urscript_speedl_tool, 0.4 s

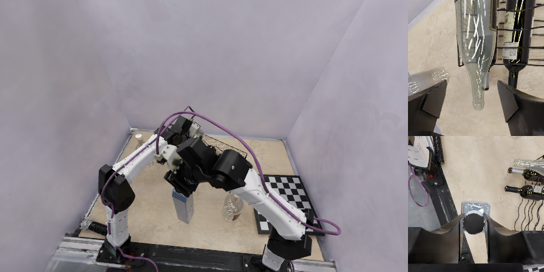R -68 515 265, -64 72 26, 38 0 93, 33. L -104 654 549, 9 78 62, 83 29 -49, 87. Camera 873, 2 72 70, 100 -3 0

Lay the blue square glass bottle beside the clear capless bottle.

speedl(in_tool([0.000, 0.000, 0.000, 0.00, 0.00, 0.00]), a=5) # right
rq_move(255) # right
speedl(in_tool([-0.107, 0.016, -0.061, -0.20, -0.37, -0.48]), a=5) # left
rq_move(0) # left
